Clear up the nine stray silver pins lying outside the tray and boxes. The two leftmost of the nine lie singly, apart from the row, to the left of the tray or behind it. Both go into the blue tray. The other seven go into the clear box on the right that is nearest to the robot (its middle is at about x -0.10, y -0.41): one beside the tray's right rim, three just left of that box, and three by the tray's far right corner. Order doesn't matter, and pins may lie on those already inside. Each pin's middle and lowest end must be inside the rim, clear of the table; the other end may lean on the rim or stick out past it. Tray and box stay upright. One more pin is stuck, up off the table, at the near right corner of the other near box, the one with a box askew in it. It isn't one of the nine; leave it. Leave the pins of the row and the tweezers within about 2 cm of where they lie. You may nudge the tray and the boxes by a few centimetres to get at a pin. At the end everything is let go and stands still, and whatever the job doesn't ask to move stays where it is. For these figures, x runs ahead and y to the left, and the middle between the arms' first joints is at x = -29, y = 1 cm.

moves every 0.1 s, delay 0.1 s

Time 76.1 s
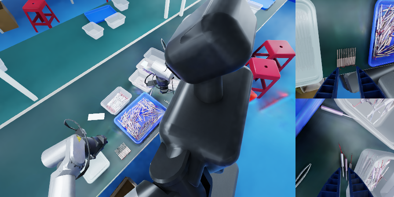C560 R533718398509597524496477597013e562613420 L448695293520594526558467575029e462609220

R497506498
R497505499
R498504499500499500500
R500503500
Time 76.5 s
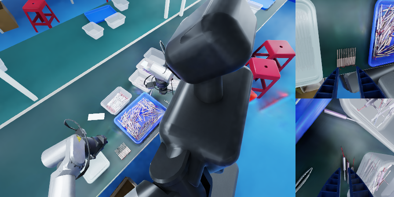C560 R532720397508597524495476597013e560614419 L448695293520594526558467575029e462609220

hold
hold
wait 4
R500507501
R501512502
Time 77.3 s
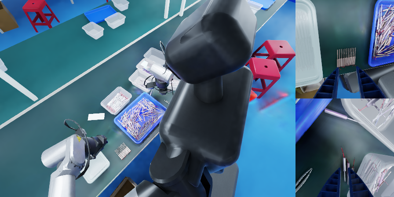C560 R532721397508597524494476597013e560615419 L448695293520594526558467575029e462609220

R503513503
R502508502
R501506502
R500506501
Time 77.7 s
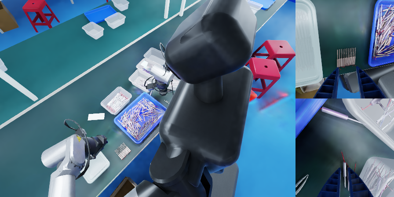C560 R532725398508597524494476597013e560617418 L448695293520594526558467575029e462609220

R501506501
R501506501
R501506502
R501506502
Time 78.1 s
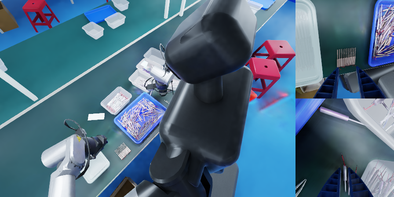C560 R532728399508597524494476597013e560618418 L448695293520594526558467575029e462609220

R501505501
R501502500
R500500500
R500500500
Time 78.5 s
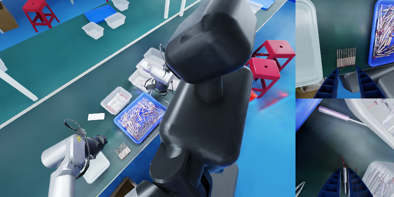C560 R533728399508597524494476597012e560619418 L448695293520594526558467575029e462609220

R500499500
R500498500
hold
R500499500
R500500500
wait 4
R500500500500500500488
R500500500500500500488
hold
hold
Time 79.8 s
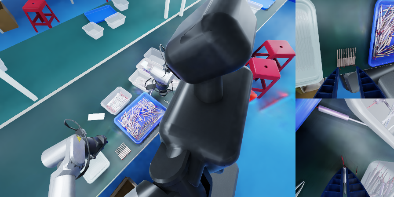C560 R533728399508597524494476597005e561617418 L448695293520594526558467575029e462609220

hold
R502484497
R503468494
R502454493
R503446492499500501496
R503448502498501501496
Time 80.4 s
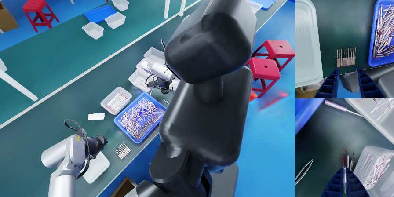C560 R535711395510597523495478597005e564608421 L448695293520594526558467575029e462609220

R503452513497503501496
R502473526497504502496
R500492535497504502496
R504500539497506500496
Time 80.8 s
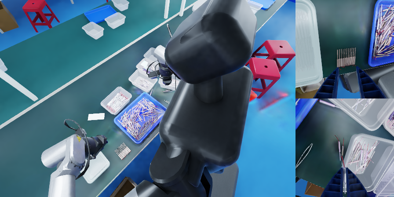C560 R537699403510598516498484599005e572595422 L448695293520594526558467575029e462609220

R502500527499505500496
R504510523500503500496
R506520523498502500496
R511524528499503499496
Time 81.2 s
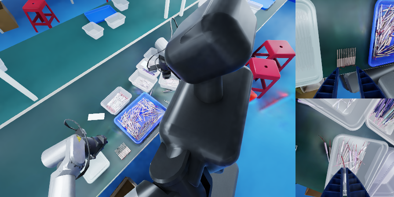C560 R538703414510599513502486599005e576592422 L448695293520594526558467575029e462609220

R508515518
R508517512
R507523512499501500496
R509523513
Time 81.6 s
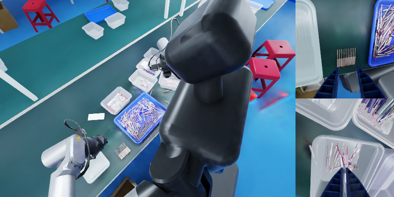C560 R541711420510599512504487599005e577594422 L448695293520594526558467575029e462609220

R506513508
R504511506
R504512507
R505512507
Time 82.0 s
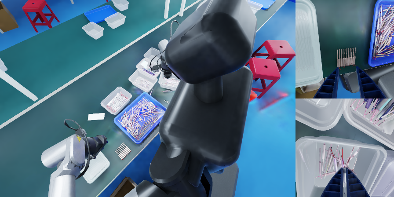C560 R542716424510599512505487599005e576597422 L448695293520594526558467575029e462609220

R504510506
R503508504
R503507504
R503506504
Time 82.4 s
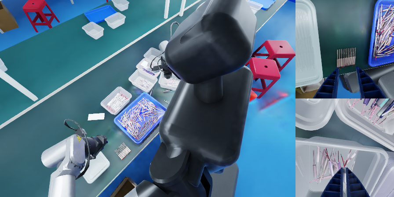C560 R543719425511599512505487599005e576599422 L448695293520594526558467575029e462609220

R503506504499501500496
R502506503
R502505503
R502504501
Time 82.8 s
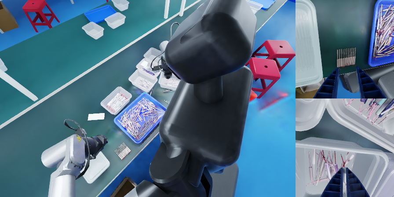C560 R544721427511599511506488599005e576600422 L448695293520594526558467575029e462609220

R502502501
hold
hold
hold
R501501500500500500514
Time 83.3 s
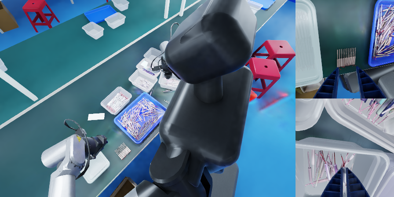C560 R544722427511599511506488599005e576600422 L448695293520594526558467575029e462609220

R501501500500500500509
hold
hold
hold
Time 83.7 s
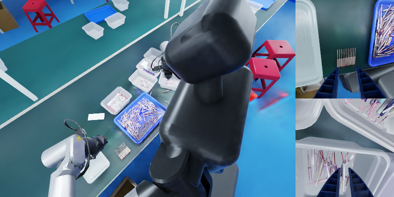C560 R544722427511599511506488599014e576600422 L448695293520594526558467575029e462609220

hold
R492486495501496500500
R484472490502491500500
R474468482502487501500
R471470476503486501500
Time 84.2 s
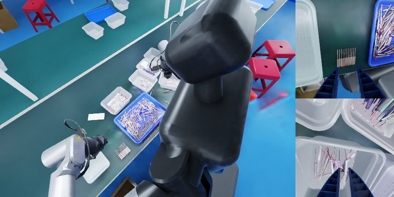C560 R540714423510598515495486599014e575598422 L448695293520594526558467575029e462609220

R477480479503483502500
R484490483503480502500
R490495485503481500500
R489497482502481500500
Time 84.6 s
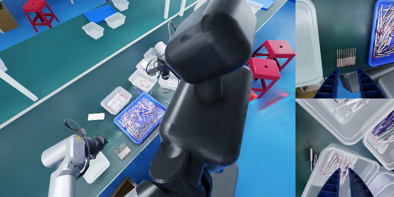C560 R532708416504598522470480593014e572597422 L448695293520594526558467575029e462609220

R488498482503481501500
R489499480503481500500
R488500478503481500500
R487500479503481501500
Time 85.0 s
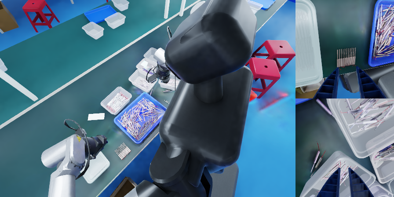C560 R527708410496596527446475580014e569601422 L448695293520594526558467575029e462609220

R489501480503481500500
R490501482503481500500
R490502484503481500500
R491503486503481500500
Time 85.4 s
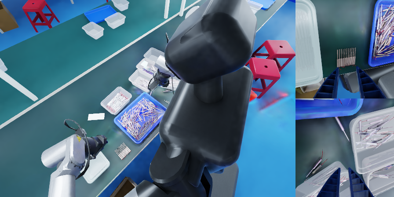C560 R522708403487595530426471561014e564606421 L448695293520594526558467575029e462609220

R487509483503482500500
R486513481503485500500
R489511485502489500500
R492511491501492500500
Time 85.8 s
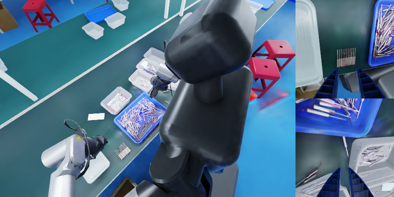C560 R516712396480593530415469541014e559611420 L448695293520594526558467575029e462609220

R493512495501493500500
R494512495501494500500
R496509496501496500500e489504497
R497507496501497500500e490502497
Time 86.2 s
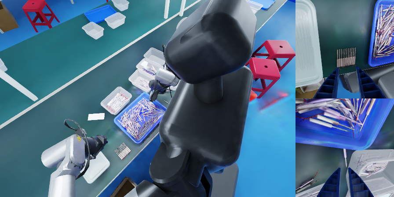C560 R514717394477593529412468534014e556615418 L448695293520594526558467575029e462609220

R495505498501497500500
R496505498501497500500
R496505498501497500500
R497505498500497500500
